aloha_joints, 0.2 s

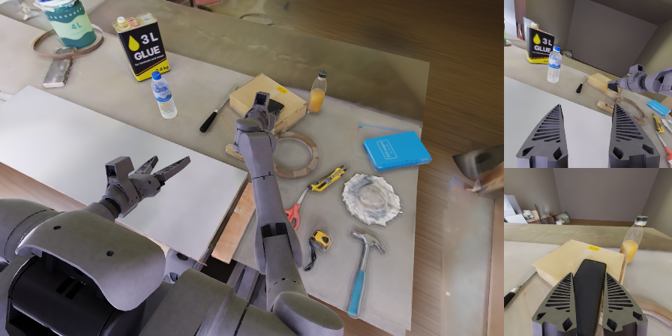R joints -42 8 -31 -87 32 -51 -42, 731 69 92, 85 11 -52, 12 -99 -1, 73. L joints 142 -18 -9 -168 -18 31 -11, 354 253 143, 93 -1 -36, 12 -93 34, 119. Camera 1 -173 836, 51 21 -83, 40 -92 1
[2.471, -0.311, -0.155, -2.929, -0.315, 0.548, -0.200, 0.99, -0.734, 0.139, -0.535, -1.520, 0.553, -0.884, -0.741, 0.61]

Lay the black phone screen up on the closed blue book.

[2.471, -0.311, -0.155, -2.929, -0.315, 0.548, -0.200, 0.99, -0.731, 0.126, -0.537, -1.521, 0.565, -0.892, -0.736, 0.94]
